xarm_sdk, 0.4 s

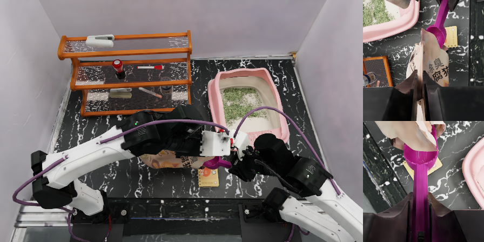R 112 -150 173, 38 64 -67, 85 -53 -3, 20. L 140 -31 280, 23 -63 -74, -94 7 -35, 6. Camera -166 10 934, 51 1 -86, 0 -100 -1
right.set_servo_cartesian([112.4, -149.8, 173.5, -177.0, -48.2, 55.7])
right.set_gripper_position(201)
left.set_servo_cartesian([139.5, -31.2, 279.6, -154.9, -35.0, -109.3])
left.set_gripper_position(59)

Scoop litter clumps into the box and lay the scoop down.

right.set_servo_cartesian([118.7, -137.9, 179.7, -177.8, -48.5, 57.3])
right.set_gripper_position(0)
left.set_servo_cartesian([137.3, -25.1, 273.6, -156.6, -33.3, -107.8])
left.set_gripper_position(0)
